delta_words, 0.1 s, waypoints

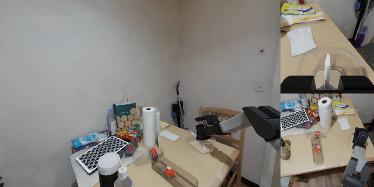R 407 468 763, -25 51 82, 96 0 29, 9. Camera 525, -1 14 99, 100 4 0

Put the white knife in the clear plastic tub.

R up 11 tipaway 0 open 19
